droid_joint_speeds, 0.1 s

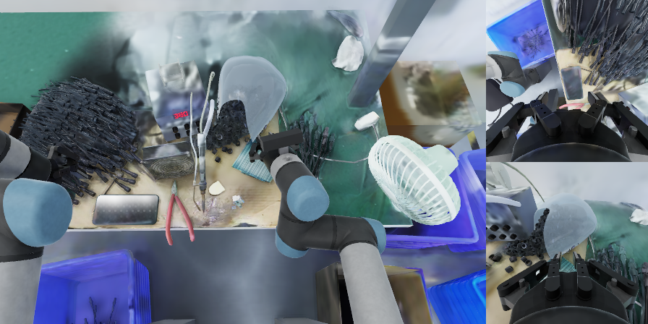R joints -187 -99 129 -173 -73 -13, 539 -103 46, 79 21 -57, 26 -97 0, 25. L joints -184 -108 90 -71 -100 -84, 343 315 156, -4 -17 -98, 98 -17 -1, 85. Camera 142 -37 748, 42 0 -91, -1 -100 0

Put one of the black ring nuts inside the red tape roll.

[0.39, -0.30, 0.17, 0.07, -0.44, 0.33, 0.70, 0.00, 0.00, 0.00, 0.00, 0.00, 0.00, 0.00]
